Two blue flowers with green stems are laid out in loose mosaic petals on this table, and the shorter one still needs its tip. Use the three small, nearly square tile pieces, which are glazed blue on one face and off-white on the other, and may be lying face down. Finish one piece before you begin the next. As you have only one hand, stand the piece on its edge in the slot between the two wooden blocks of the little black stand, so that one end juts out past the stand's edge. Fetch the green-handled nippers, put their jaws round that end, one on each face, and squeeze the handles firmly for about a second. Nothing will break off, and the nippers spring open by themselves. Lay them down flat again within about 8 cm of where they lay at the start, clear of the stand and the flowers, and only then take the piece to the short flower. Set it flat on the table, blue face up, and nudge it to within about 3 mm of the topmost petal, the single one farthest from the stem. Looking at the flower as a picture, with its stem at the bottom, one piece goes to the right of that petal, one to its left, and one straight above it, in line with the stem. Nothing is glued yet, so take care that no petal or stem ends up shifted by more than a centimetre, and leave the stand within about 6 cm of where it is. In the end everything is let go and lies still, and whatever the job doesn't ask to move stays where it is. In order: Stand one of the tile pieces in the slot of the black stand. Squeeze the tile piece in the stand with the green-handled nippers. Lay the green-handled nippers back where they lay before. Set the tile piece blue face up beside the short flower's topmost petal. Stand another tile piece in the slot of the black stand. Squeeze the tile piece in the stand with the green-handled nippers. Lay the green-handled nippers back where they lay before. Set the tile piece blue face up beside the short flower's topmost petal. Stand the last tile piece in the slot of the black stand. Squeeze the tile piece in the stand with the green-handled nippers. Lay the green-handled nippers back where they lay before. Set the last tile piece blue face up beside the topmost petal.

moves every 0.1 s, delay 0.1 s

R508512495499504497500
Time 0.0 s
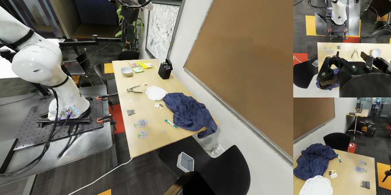C547 R470546383475597496465495594087e379473335

R516524490498507494500
R524534484496510492500
R520530484496509493500
R521531483496510492500
R524532483496511491500
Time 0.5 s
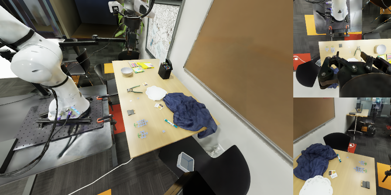C547 R476555379481598496473499596087e380473336

R527536481495513490500
R521529484496510492500
R522531483495510492500
R524532483495511491500
R527535481495512489500
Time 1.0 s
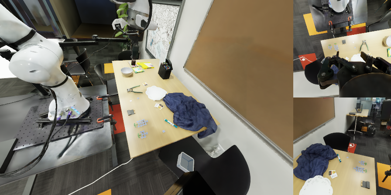C547 R484567374490599494485505599087e382472337

R522529484496510491500
R522530484495510491500
R524531484495511491500
R527535482495512490500
R522529485496510492500
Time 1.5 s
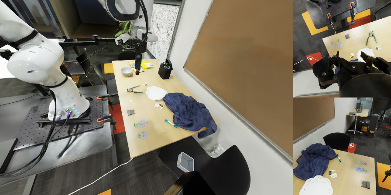C547 R493579369500600490499510600087e386472339

R522531484495510492500
R524532484495511491500
R527535483495512490500
R522529486496510492500
R523531486496510492500
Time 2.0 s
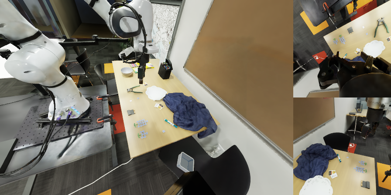C547 R500591363508599485513514598087e394472342

R525532485496511491500
R528536483496512490500
R522530487497509492500
R523532487497509492500
R525532487496510492500
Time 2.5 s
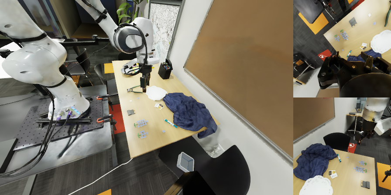C547 R508603358515597479526516595087e405473344

R529535485496512490500
R526529488497510492500
R529531488498510492500
R532532487497510491500
R535535484497512490500
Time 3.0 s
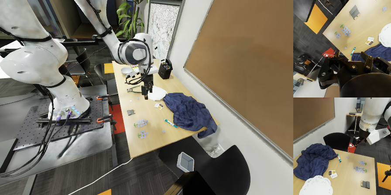C547 R515614353521594472539518590087e417476345

R530530487498510492500
R531532487498510492500
R533533487497510491500
R536536485496511490500
R531531489497509492500
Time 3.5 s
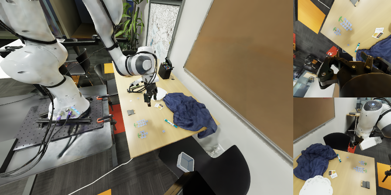C547 R523625347526590465553517583087e431482347

R532533490497509491500
R533534489497509490500
R536537486496510489500
R531531489497508491500
R532532489497509491500
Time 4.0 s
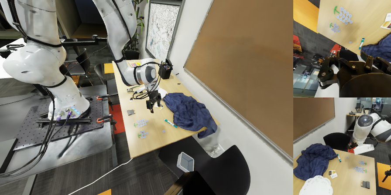C547 R530638342530586458564515575087e444491351

R534533488497509490500
R536536485496510489500
R531529488496508491500
R531531487496508491500
R533532486495509490500
